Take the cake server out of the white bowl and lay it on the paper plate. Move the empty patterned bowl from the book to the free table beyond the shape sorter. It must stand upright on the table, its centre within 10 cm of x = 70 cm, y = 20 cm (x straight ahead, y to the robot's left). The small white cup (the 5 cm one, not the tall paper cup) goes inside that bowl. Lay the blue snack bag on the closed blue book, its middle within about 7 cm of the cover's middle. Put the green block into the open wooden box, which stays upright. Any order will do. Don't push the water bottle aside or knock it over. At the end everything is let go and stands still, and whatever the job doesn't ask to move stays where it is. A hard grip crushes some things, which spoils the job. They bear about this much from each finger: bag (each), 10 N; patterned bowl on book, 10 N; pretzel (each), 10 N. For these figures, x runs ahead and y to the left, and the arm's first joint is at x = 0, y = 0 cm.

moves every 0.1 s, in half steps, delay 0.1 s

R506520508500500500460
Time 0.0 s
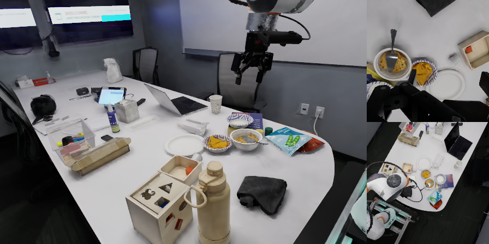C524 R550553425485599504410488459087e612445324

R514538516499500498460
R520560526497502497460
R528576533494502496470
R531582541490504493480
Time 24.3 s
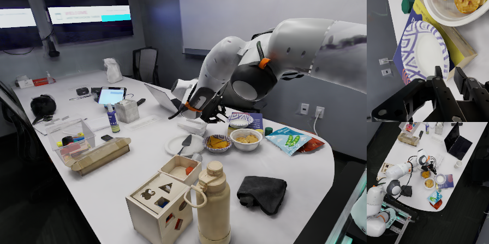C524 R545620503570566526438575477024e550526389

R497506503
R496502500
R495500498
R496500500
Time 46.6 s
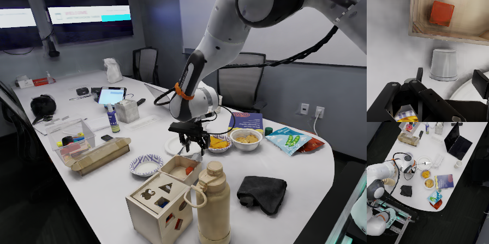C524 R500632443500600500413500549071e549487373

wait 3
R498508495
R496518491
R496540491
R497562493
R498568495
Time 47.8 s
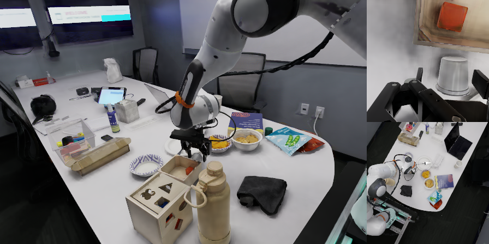C524 R501639441502600498413503549071e547491374

R486520508
R486518508
R488518508
R490518507503500503460
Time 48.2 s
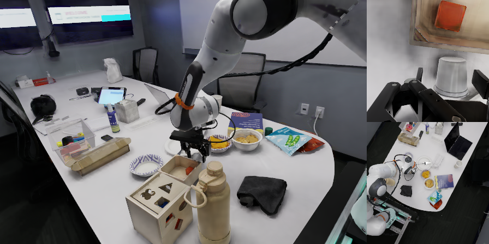C524 R500640441501600499413501549071e546493374

R494514505501500502460
R497508503501500502460
R500502504501500502460
R501498502500500500460
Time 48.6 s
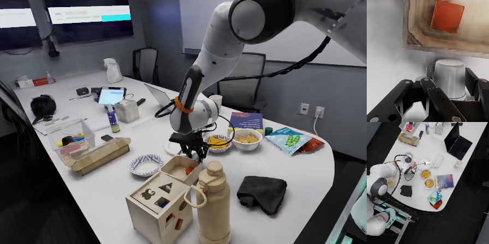C524 R499643442500600500413500549046e546494374

R502496499500500500460
R501498497500500500460
R501498497500500500460
R501498497
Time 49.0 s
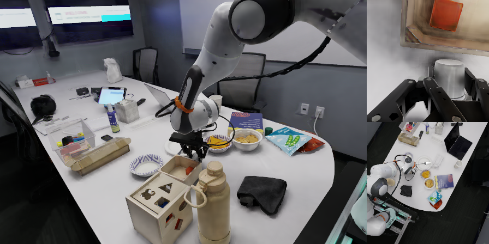C524 R499642442500600501413500549043e547494375

R502498499
R502498499
R502498499
R502468499
R502440499
R489410514
R480390524
R469406538499498498490
R459430549502498499490
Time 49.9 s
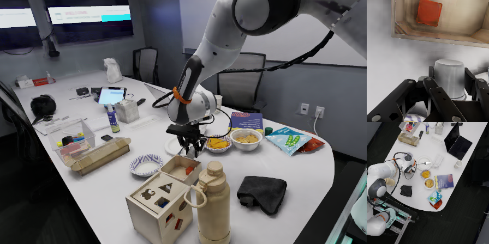C524 R495632446497600501413497549043e548490374

R447460552503498501490
R439484554505498502490
R429498547505500502490
R419508543504500505490
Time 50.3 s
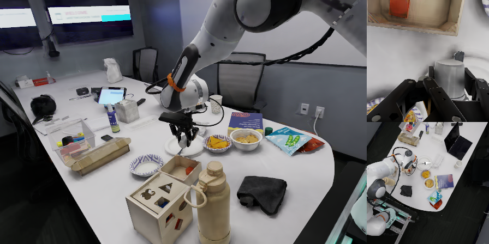C524 R487623453493600504413492548043e548490374

R410510529504500505490
R403510519505500506490
R402508502505500506490
R402506492505500506490
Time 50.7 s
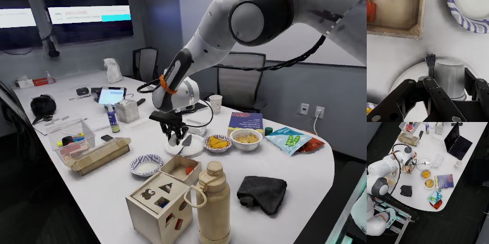C524 R474623457488599507413486548043e546496375

R404504477505500506490
R405504468507502506490
R410504457508502507490
R416504450508502507490
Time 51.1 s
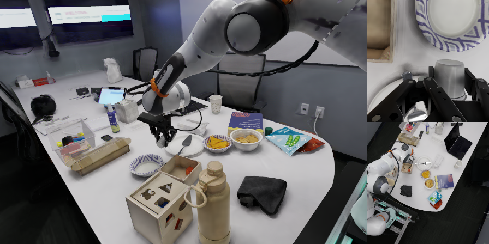C524 R460622453483598508414481547043e543500374

R441506461507500506490
R452508462506500504490
R460510465
R464512464503502503490
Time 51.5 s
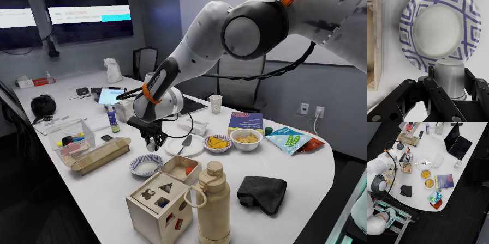C524 R450623446479597511415476546043e539502370

R469510470
R475516474
R481520478
R483522481
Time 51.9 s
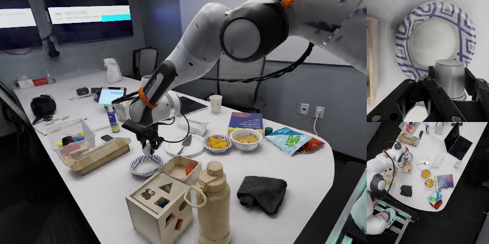C524 R447623442478597512415475546043e538502368

R484522483
R482520484
R483520486
R480520485
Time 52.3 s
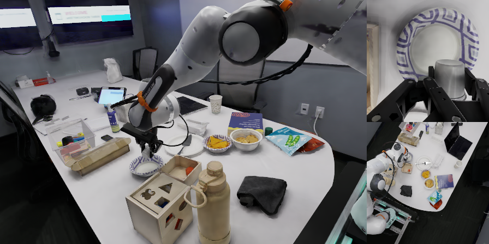C524 R446626440478597512415475546043e537504367

R483516488
R485512491
R487508495
R488506497
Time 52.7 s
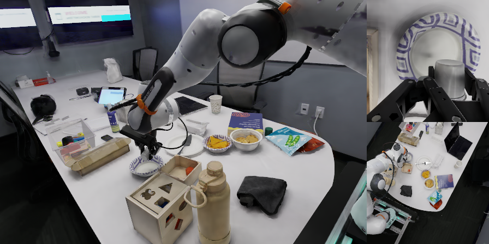C524 R445627439478597512415475546043e537505367

R489506496
R489506496
R492506497
R495504498
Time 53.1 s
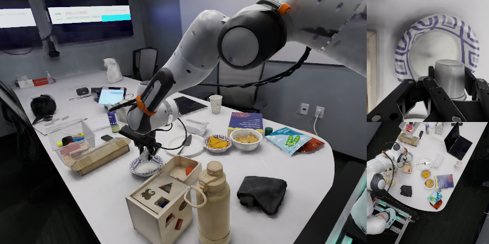C524 R444628438478597512415475547043e536505367

hold
R502500504
R502500505
R503498503
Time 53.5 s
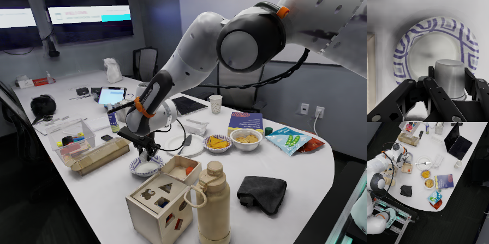C524 R444628438478597512415475547043e536506366

hold
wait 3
R497506497
R493510494
R493522494
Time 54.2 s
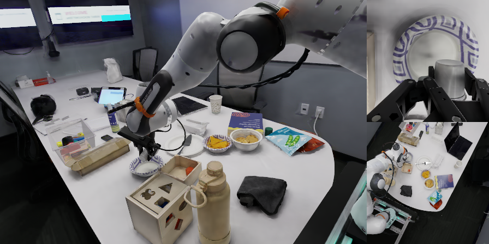C524 R444628439478597513415475547043e536507366

R494532496
R496540500
R495542502
R494532505
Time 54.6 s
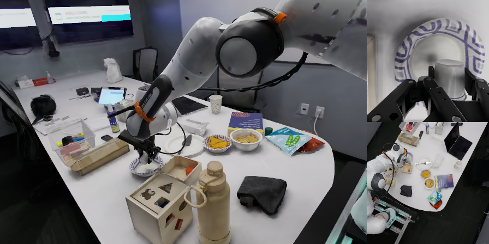C524 R444632437479597512415476547043e535509366

R492528506
R492522506
R494522505
R494518507
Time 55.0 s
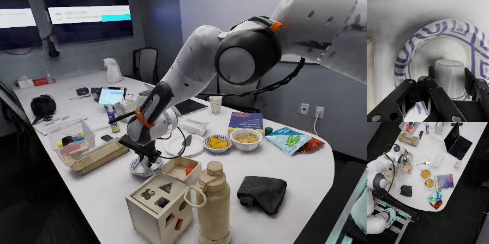C524 R444637437479597512415476546043e534513366

R496518506
R494518507
R496516506
R496514506
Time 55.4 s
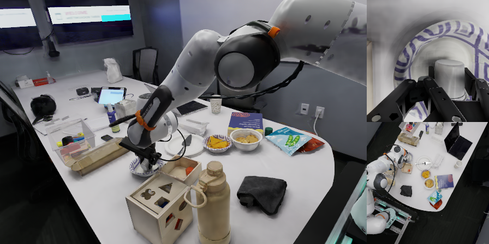C524 R443639437479597513415476546043e534515366

R496510506
R496506506
R496504506
R496502506
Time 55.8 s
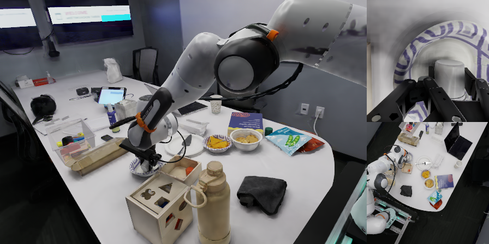C524 R443640437479597513415476546043e534516367

R497502508
R498502505
R497502503
hold
